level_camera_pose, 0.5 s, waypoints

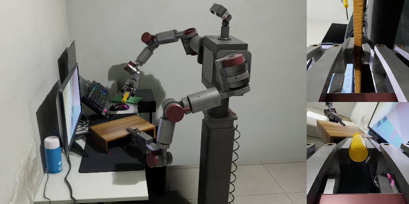R -177 715 2053, -17 18 -97, -94 -33 10, 19. L -131 785 1677, -56 0 83, 0 100 0, 11. Camera 856, 0 34 94, 100 0 0
R456679763483518403406467510019 L467696669444500583500600500011

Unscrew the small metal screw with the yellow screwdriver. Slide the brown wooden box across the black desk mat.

R456679764483518403441419496000 L470696666444500583500600500034
